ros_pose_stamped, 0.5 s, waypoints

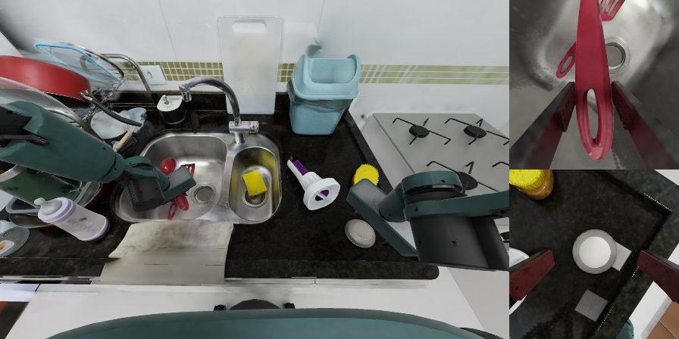R 370 -304 72, 16 -31 -94, -88 -48 0, 86. L 523 259 -24, 29 9 -95, 55 -83 9, 34. Base. Head 0 52. Camera 212 -1 512, 62 -1 -78, -2 -100 0
right_pose: {position: {x: 0.3700, y: -0.3043, z: 0.0725}, orientation: {x: 0.846, y: -0.502, z: 0.151, w: 0.092}}
right_gripper: {position: 0.0860}
left_pose: {position: {x: 0.5233, y: 0.2588, z: -0.0244}, orientation: {x: 0.944, y: 0.291, z: 0.156, w: 0.000}}
left_gripper: {position: 0.0336}
base: {forward: 0.0000, left: 0.0000, turn_left: 0.000}
head: {pan: 0.001, tilt: 0.901}

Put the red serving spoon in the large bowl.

right_pose: {position: {x: 0.3698, y: -0.3045, z: 0.0724}, orientation: {x: 0.849, y: -0.500, z: 0.149, w: 0.087}}
left_pose: {position: {x: 0.5537, y: 0.2782, z: -0.1094}, orientation: {x: 0.981, y: 0.079, z: 0.179, w: 0.020}}
left_gripper: {position: 0.0000}
head: {pan: 0.000, tilt: 0.899}
